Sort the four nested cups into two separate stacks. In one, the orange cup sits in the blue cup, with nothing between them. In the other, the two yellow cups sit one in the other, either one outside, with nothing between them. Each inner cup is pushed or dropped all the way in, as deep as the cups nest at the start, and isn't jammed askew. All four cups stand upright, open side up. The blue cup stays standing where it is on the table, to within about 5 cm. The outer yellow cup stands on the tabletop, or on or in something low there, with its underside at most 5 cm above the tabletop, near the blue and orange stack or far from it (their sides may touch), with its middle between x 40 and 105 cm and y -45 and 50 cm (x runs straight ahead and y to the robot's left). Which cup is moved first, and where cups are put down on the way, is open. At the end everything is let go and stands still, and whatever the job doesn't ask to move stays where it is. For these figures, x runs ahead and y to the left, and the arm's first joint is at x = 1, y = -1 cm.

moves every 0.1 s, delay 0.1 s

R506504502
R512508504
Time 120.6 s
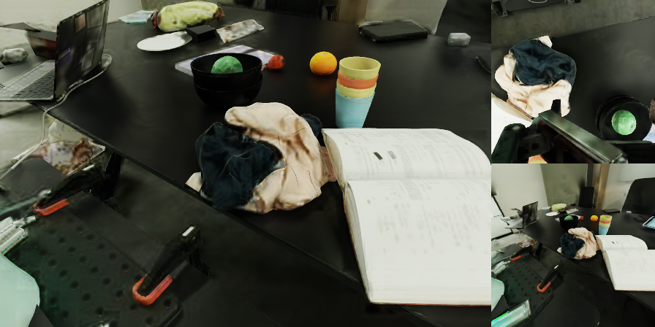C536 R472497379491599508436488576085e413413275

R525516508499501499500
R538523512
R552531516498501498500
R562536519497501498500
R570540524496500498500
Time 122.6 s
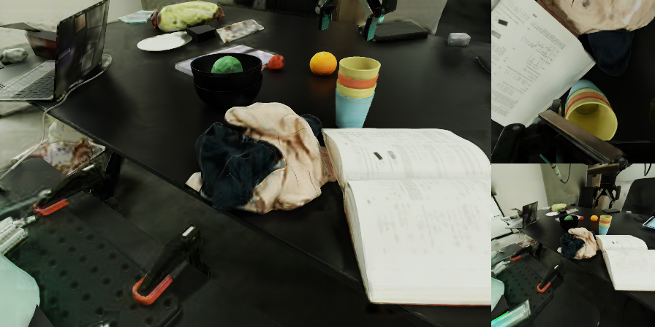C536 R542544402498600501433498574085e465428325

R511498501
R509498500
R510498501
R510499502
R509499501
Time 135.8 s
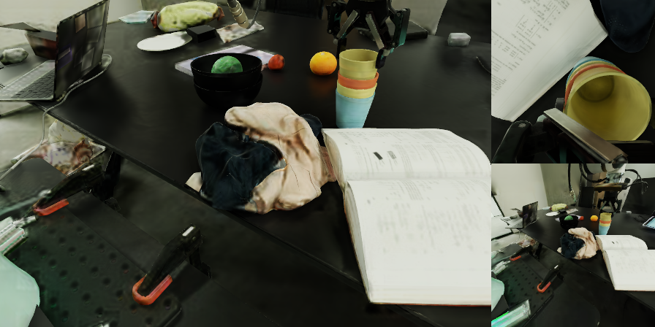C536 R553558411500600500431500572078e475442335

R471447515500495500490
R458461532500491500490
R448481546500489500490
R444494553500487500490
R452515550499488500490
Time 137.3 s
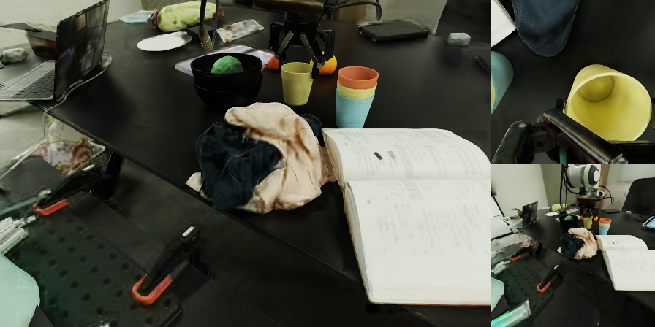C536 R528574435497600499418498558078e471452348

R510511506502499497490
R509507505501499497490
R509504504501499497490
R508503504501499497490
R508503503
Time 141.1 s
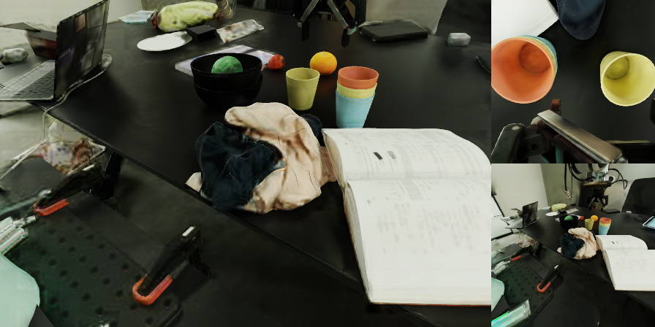C536 R542556427502600501423501564085e472443340

R524508444499510504500
R515512467500506503500
R509515484501504502500
R502514497502501502500
R499513502502500502500
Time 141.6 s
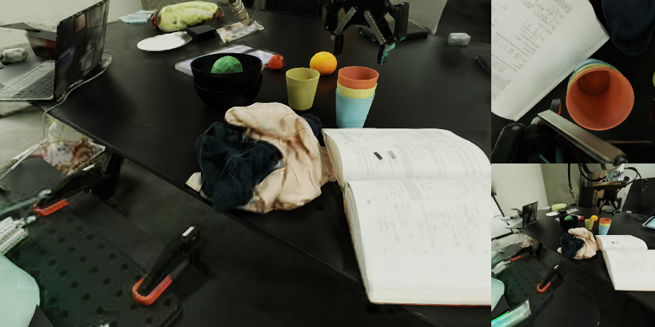C536 R553559410501600498431502572085e475441334

R499508503
R499504503
R499500503
R499499503
R500499503
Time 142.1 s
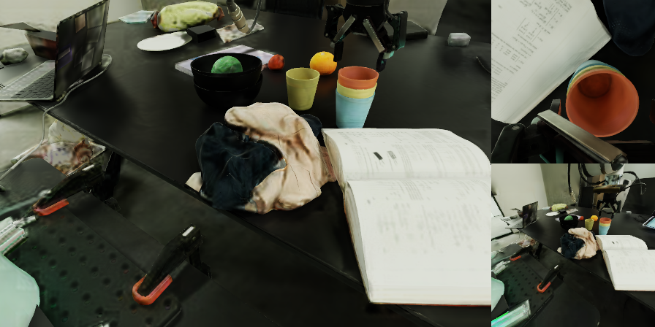C536 R553562410501600499431502572085e476443335

R501500503
R501501502
R500501502
R499501501
hold
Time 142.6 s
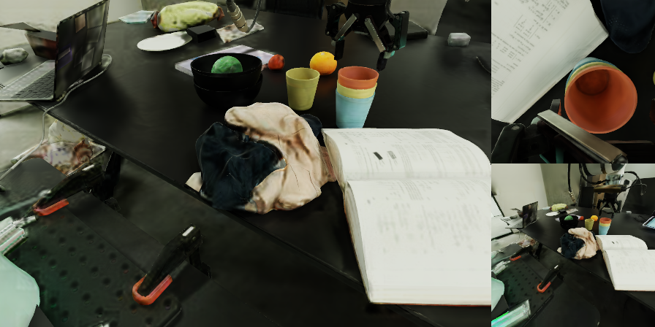C536 R553561411500600500431500572085e476443335

hold
hold
hold
hold
hold
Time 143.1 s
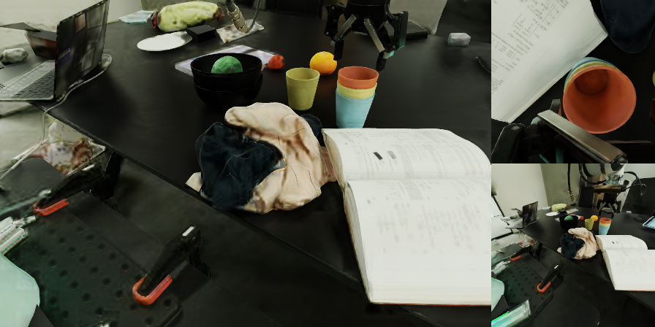C536 R553562411500600500430500572085e476443336

R499507499
R499513499
R500522499
R501528500
R502528502
R503525503
R504517503
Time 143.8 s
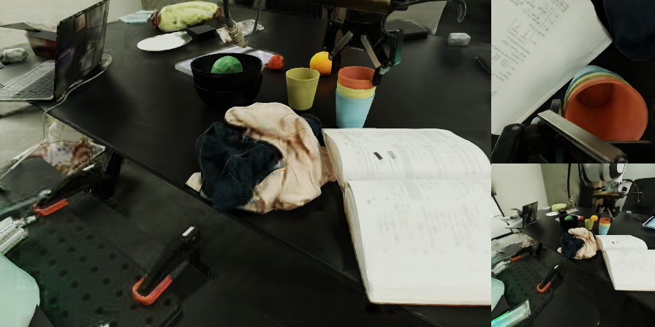C536 R552569410498600499430500572085e478446337

R504511503
R504505503
R503501503
R502500503
R502500503
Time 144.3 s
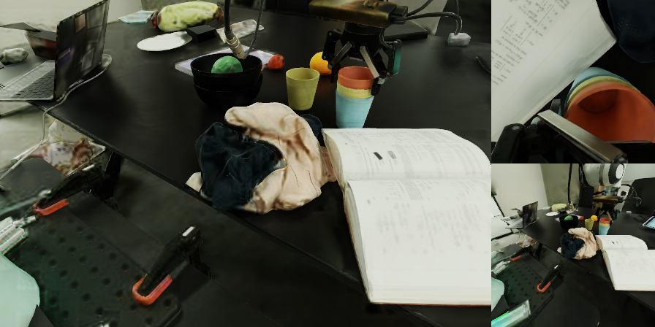C536 R553573410498600499430500572085e479449339

R503500504
R503501504
R503501504
R502501503
R502501503
R501501502
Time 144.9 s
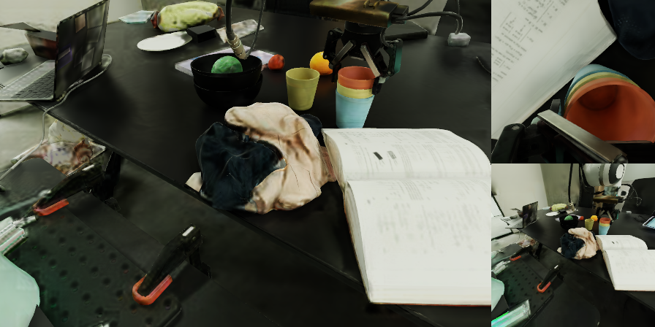C536 R553573410499600499430500572085e479449339

R501501502
R501501502
hold
hold
hold
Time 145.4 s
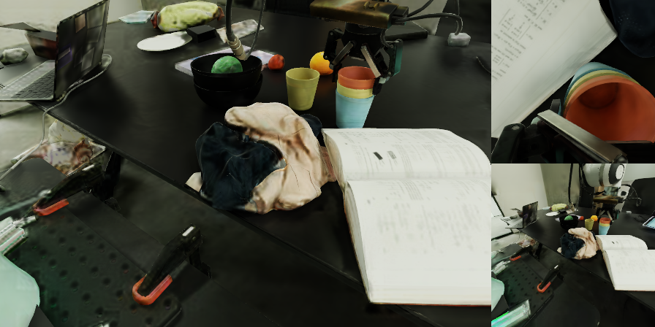C536 R554573411499600500430500572085e479449339

R499500500500501500460
R499500500500501500460
R499500500500501500460
R499500500500501500460
R494493495500501500460
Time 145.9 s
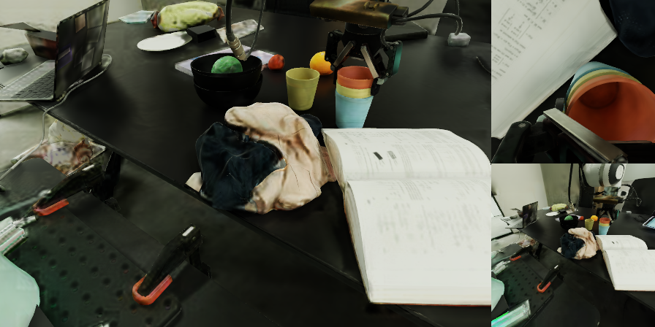C536 R554573411500600500430500572078e479449339

R489487489500501500460
R489472489
R489459489
R488441492
R484431493499500501490
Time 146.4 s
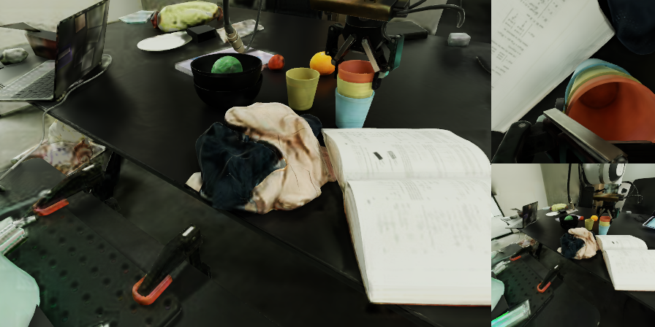C536 R554569411501600501430500572078e477447338

R469438508498496502490
R455450523498493502490
R443470536498490502490
R439486544498488502490
R447497540497489501490
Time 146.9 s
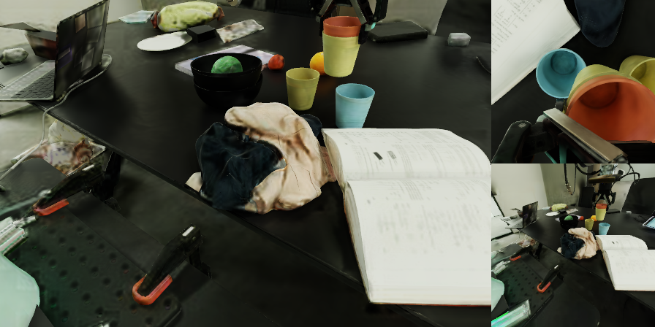C536 R543550422500600503425499566078e471439336

R459501534497491501490
R478505524497494500490
R491509518496496499490
R501510509496498499490
R506509504496499499490
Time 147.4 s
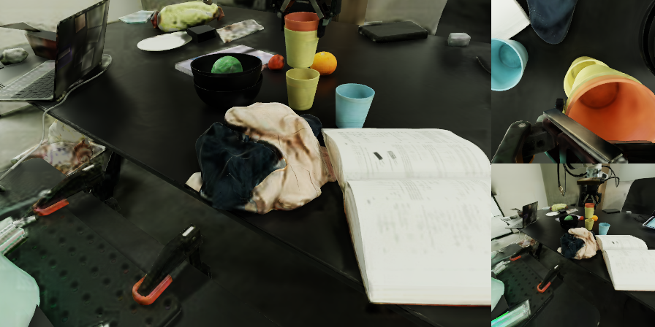C536 R529552436498600503418497558078e467441342

R507505500496500499490
R506500498496500498490
R505497496497500498490
R504496495497500498490
R504496496497500499490
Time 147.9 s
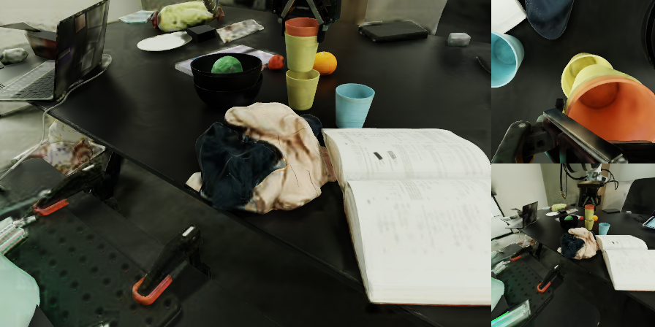C536 R529555438498600503418497557078e468444344

R504496497497500499490
R503497497497501499490
R503498497
R502499497
R502499497
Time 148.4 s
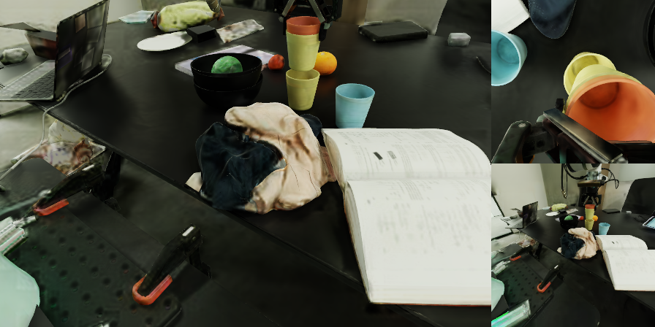C536 R530554437499600502418498557078e468444344

R501499497
R501499498
hold
hold
hold
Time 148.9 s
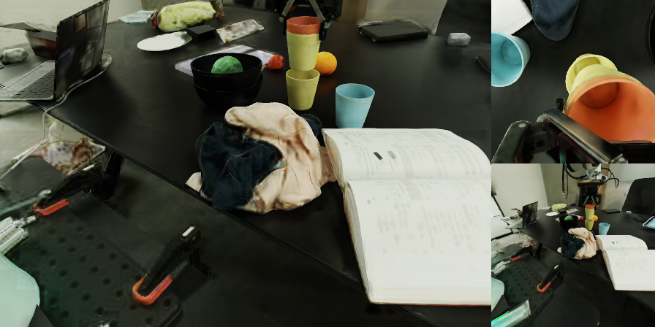C536 R530554437500600500418500558078e468444344

hold
hold
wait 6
R501507500
R502514501
R502527501
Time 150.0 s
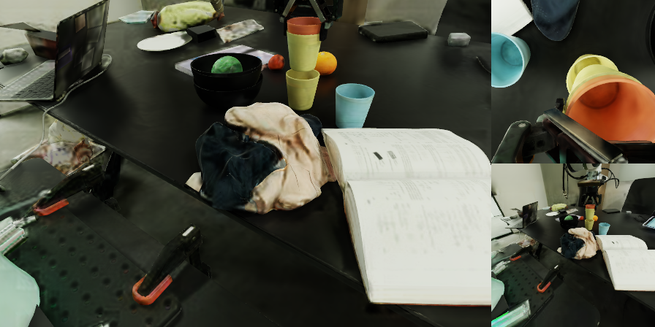C536 R530554437499600500418500558078e469445344

R503537502
R504541504
R505542505
R505534505
R506526505
